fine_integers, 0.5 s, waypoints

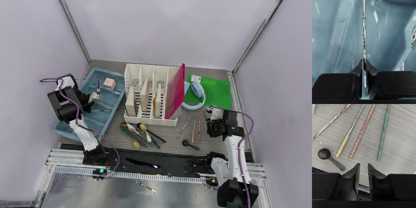R 182 -301 104, 51 20 -84, 38 -93 0, 19. L 282 437 62, -11 -47 -88, -97 -15 21, 5. Camera -185 -2 978, 51 2 -86, 7 -100 2
18162,-30128,10445,-28607,-5626,-8482,1901,28182,43719,6159,20733,-16881,2953,471

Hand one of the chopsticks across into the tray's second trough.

22746,-34007,7949,-29758,-4041,-6945,1974,27450,43948,2717,20049,-16842,2203,1601
